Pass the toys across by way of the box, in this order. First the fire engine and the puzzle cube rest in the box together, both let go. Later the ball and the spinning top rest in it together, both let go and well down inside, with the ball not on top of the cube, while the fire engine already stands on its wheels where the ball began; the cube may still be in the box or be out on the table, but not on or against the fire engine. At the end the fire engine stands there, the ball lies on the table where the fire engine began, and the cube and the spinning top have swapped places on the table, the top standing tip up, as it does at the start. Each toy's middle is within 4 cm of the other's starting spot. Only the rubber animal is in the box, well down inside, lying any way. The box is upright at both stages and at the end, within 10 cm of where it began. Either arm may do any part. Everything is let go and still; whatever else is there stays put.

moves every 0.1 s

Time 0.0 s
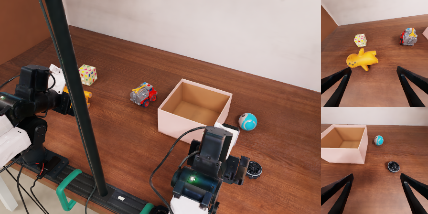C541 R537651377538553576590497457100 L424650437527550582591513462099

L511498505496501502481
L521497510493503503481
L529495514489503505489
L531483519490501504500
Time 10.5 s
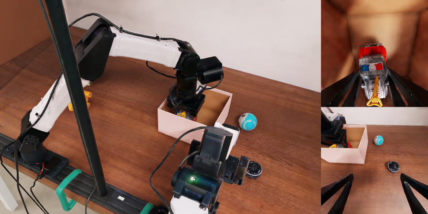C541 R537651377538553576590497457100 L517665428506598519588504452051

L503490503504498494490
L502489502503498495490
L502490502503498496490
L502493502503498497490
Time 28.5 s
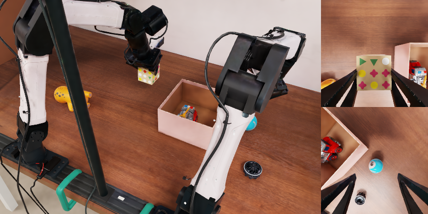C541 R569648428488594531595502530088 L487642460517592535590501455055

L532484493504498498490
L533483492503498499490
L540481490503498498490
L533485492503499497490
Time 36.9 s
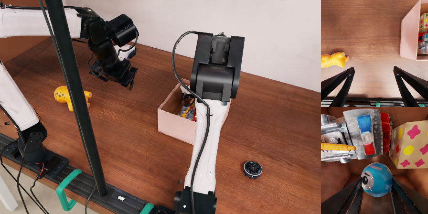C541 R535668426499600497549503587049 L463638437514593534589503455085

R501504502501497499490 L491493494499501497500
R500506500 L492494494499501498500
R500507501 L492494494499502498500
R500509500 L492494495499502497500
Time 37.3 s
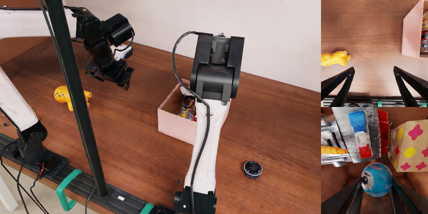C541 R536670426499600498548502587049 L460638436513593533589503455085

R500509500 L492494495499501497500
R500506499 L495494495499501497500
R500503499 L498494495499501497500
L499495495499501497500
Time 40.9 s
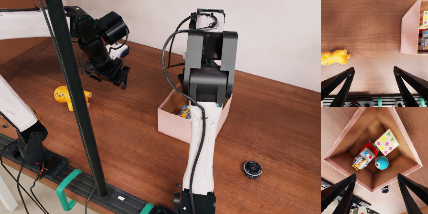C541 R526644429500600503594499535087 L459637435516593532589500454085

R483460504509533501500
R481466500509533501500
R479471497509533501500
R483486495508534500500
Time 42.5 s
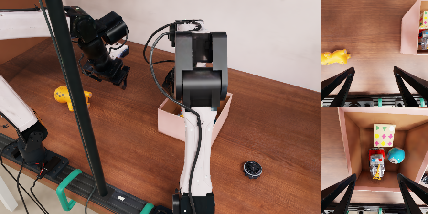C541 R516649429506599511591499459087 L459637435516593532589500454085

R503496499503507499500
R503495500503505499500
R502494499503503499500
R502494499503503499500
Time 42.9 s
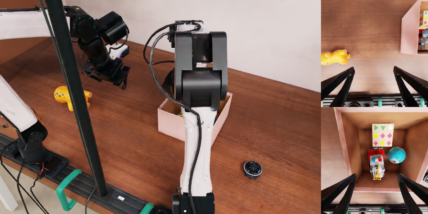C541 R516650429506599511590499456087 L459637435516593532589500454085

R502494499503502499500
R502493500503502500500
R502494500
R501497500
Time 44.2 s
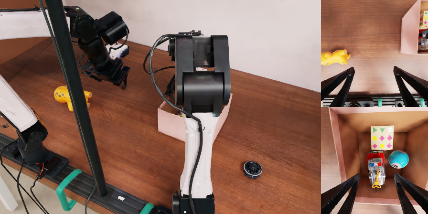C541 R517656429509597522590502456074 L459637435516593532589500454085

R500522497499496498500
R499519499499497498500
R499518499498497499500
R498518499497497499500
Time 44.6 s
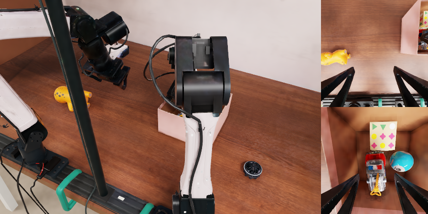C541 R517660429510597524590502457074 L459637435516593532589500454085

R498518499497497499500
R498520499496497499500
R498522498496497499500
R498523497495497499500
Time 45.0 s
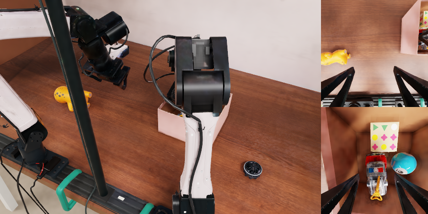C541 R517662430510596526590503457074 L459637435516593532589500454085

R498523496494497499500
R498520497495497499500
R498517497495497499500
R498515496495497499500
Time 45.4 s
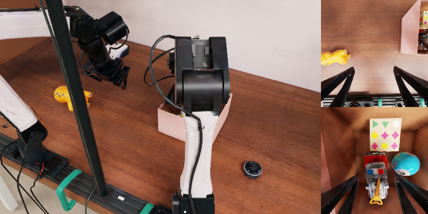C541 R517663430510596526590502457074 L459637435516593532589500454085

R498514497495497499500
R498514497495498499500
R498514497495498499500
R498511498496498499500
R499505499
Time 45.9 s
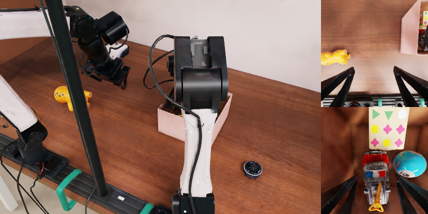C541 R517667429510597522591500458074 L459637435516593532589500454085

hold
hold
hold
R500499500500500500460
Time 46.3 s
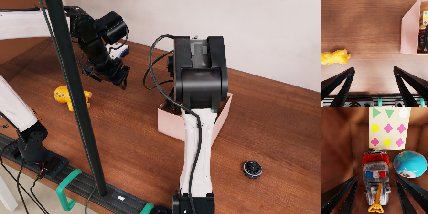C541 R517667429510597522591500459063 L459637435516593532589500454085

R500499501500500500460
R500499501501500500460
R500499501501500501460
R500499501501500500460
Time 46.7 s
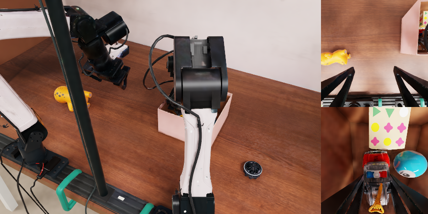C541 R517667429510597521591499459050 L459637435516593532589500454085

R500499501501500500460
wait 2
R500488504
R499476506
R499457507
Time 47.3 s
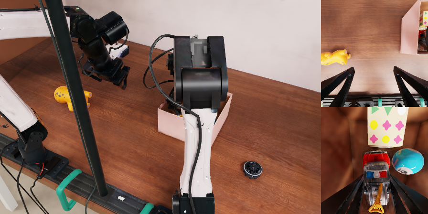C541 R517665427510598518591498459050 L459637435516593532589500454085

R499441510504500501490
R502430510506499501490
R506422510508498501490
R524428508509497501490
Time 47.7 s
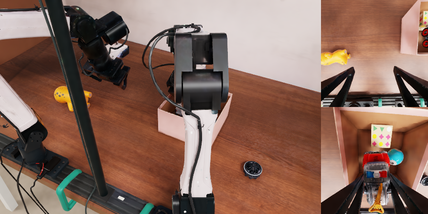C541 R518648428510598516592497461050 L459637435516593532589500454085

R540439504508496501490
R550456500506496501490
R547467500505495501490
R540472500505494501490
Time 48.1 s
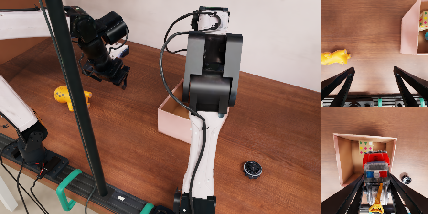C541 R534637429511598518592497461050 L459637435516593532589500454085

R538475501505493502490
R540480501504493502490
R541484501503494502490
R540490501502494502490
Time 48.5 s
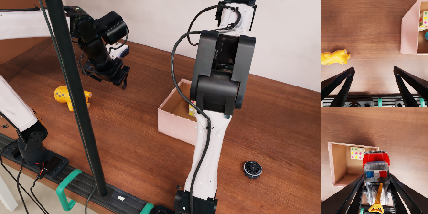C541 R548632428511597521593498464050 L459637435516593532589500454085

R540493501501493502490
R540493501501493503490
R537504501502493502490
R533515500503494502490
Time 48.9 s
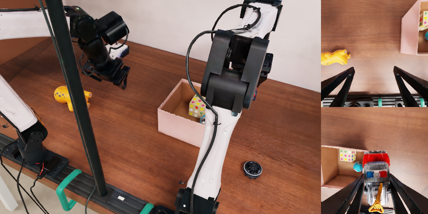C541 R562632428510597522595498468050 L459637435516593532589500454085

R527521500502494502490
R515534497500494504490
R506544498499494504490
R499548498499495505490
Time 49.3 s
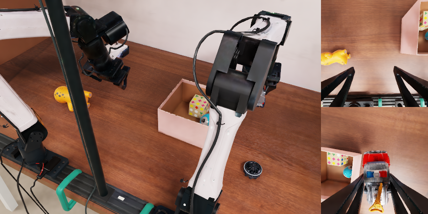C541 R569642428510597524596497473050 L459637435516593532589500454085

R497548497499496505490
R497544496499497505490
R497539495499498505490
R497531496499499504490
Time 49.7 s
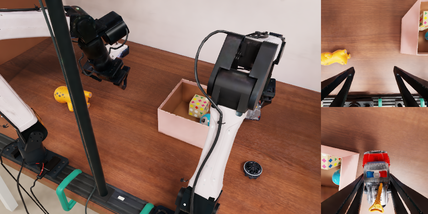C541 R568655428508597523597498476050 L459637435516593532589500454085

R498526497500500504490
R499522498500500504490
R499520497500500504490
R499518497500500504490
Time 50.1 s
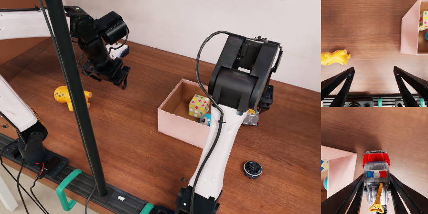C541 R568660428508597523597498477050 L459637435516593532589500454085

R499516497500501504490
R499515498500501504490
R499515498500501504490
R499515497500501504490
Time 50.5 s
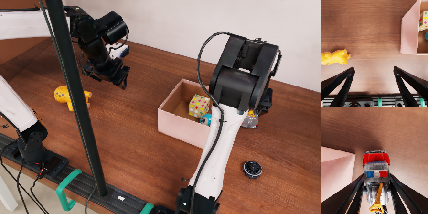C541 R568664428508597523597498477050 L459637435516593532589500454085

R499513497500501504490
R498510497500501504490
R499508497501501504490
R499507497501501503490
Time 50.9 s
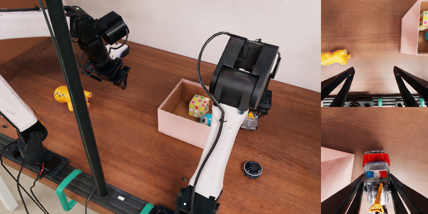C541 R568665428508597523597498477050 L459637435516593532589500454085

R499506497500501504490
R499505497500501504490
R499504497500501503490
R499503498500501503490
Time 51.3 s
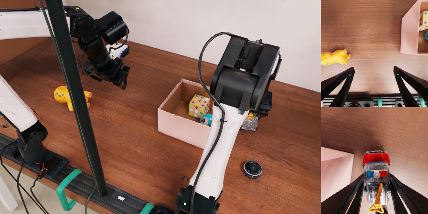C541 R568666428507597523597499477050 L459637435516593532589500454085

R498503498
R498503498
R498502498
R499501498
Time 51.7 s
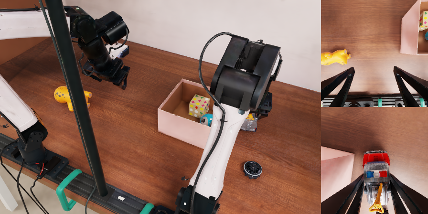C541 R568666428505597524597501477050 L459637435516593532589500454085

hold
hold
R500500499500500500520
R500500499500500500520
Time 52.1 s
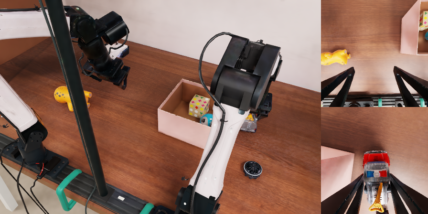C541 R568667428505597523597501477060 L459637435516593532589500454085

R500500500500500500517
hold
hold
hold
R502488502500503500500
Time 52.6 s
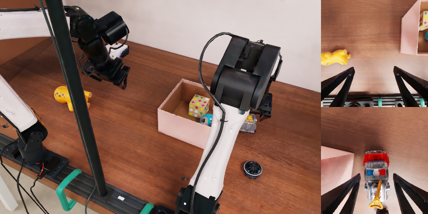C541 R568667427504597523597501477069 L459637435516593532589500454085

R503476504500506500500
R504458499502510498500
R506443495505514496500
R504447481505515495500
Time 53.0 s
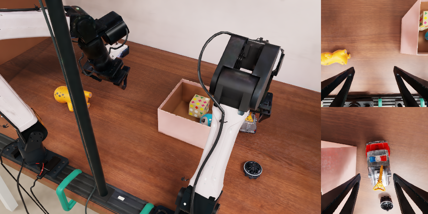C541 R565661423501599517595504469069 L459637435516593532589500454085

R505450475508514493500
R503463466506514494500
R500482460503513495500
R500493460502513496500
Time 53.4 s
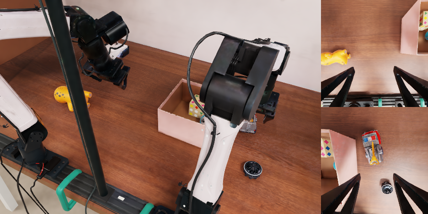C541 R564653411505598520590504457069 L459637435516593532589500454085

R500497460502513495500
R503493474502510495500
R503493474503510495500
R502496470503511495500
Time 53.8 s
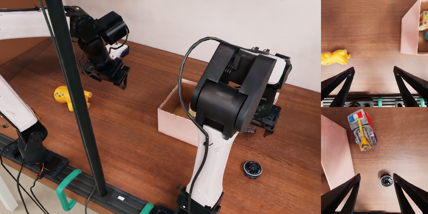C541 R563655400507598519585504448069 L459637435516593532589500454085

R501498463502512495500
R503495475502509494500
R504494480502508494500
R504495482502507495500
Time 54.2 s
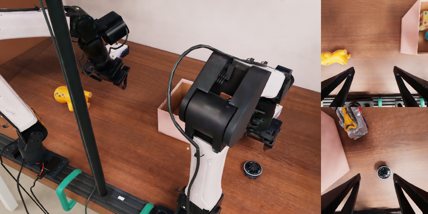C541 R561657390509598518581503441069 L459637435516593532589500454085

R505496481502507495500
R506495485502507495500
R505494488502506495500
R505494490502505495500
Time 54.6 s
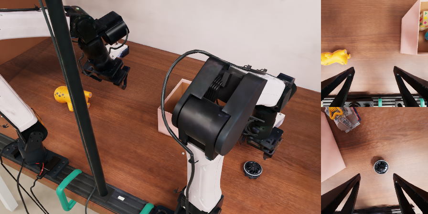C541 R560658385510598517577503437069 L459637435516593532589500454085

R506493491502504494500
R506494492502504494500
R506494492502504494500
R506494492502504495500
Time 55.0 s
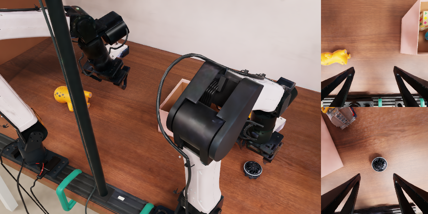C541 R560659382511598517576503435069 L459637435516593532589500454085

R507493495502503495500
R507493499502502495500
R506492501502502495500
R506492501502501495500
R506492501502501495500
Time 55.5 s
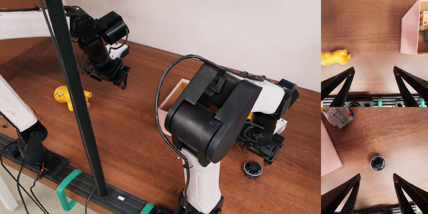C541 R560659381511598517575503434069 L459637435516593532589500454085

R506492501502501495500
R505494500501501496500
R503497499
R502499499
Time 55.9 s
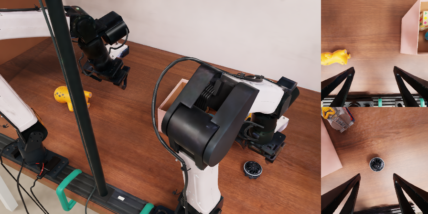C541 R561657381515597518575501433069 L459637435516593532589500454085

hold
hold
hold
hold
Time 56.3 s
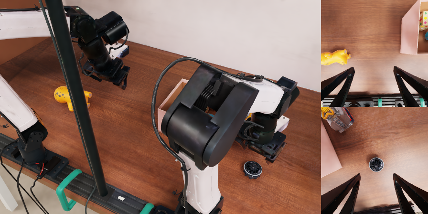C541 R562657381515597518574501433069 L459637435516593532589500454085

R501509501500500500512
R502518501500501500512
R501527499499501501506
R499531497498500502500
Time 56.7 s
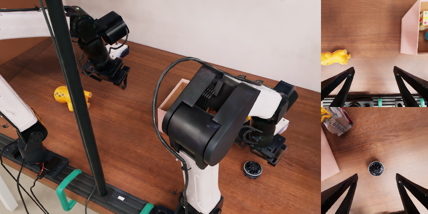C541 R563661382518596521574501433081 L459637435516593532589500454085

R498530496497500503500
R497526497497500503500
R498522498497500503500
R498519498497500503500
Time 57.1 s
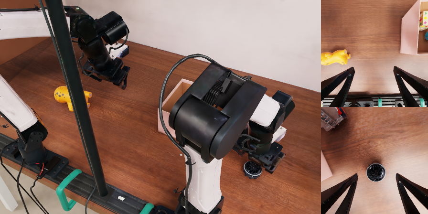C541 R563668382518596521574501432081 L459637435516593532589500454085

R498517498497500503500
R498516498497500503500
R498516498497500503500
R498516498498500502500
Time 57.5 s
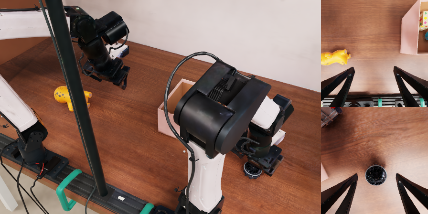C541 R564671382518596520574501432081 L459637435516593532589500454085

R498515498498500502500
R497512497497500503500
R497509497497499503500
R497507497498499502500
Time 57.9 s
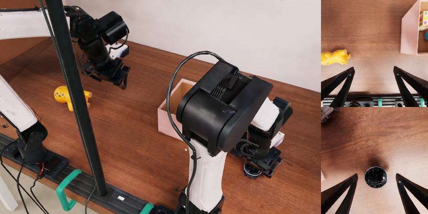C541 R564672382517596520574501432081 L459637435516593532589500454085

R498507498
R498507498498500502500
R498506498
R498505498
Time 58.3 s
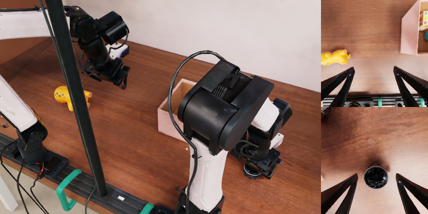C541 R563674382516597519574501432081 L459637435516593532589500454085

R499502499
hold
hold
hold
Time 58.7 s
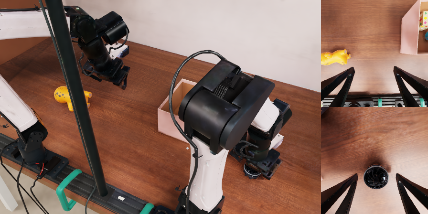C541 R563674382516597519574501432081 L459637435516593532589500454085

hold
hold
R500500500500500500460
R500500500500500500460
R500500500500500500460
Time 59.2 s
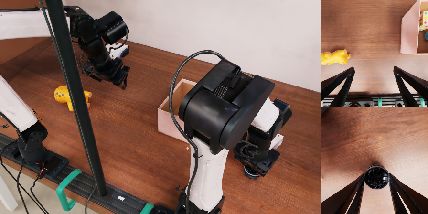C541 R563674382516597519574501432050 L459637435516593532589500454085

R500500500500500500460
R500500500500500500460
R500500500500500500460
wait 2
R502488502500499500490
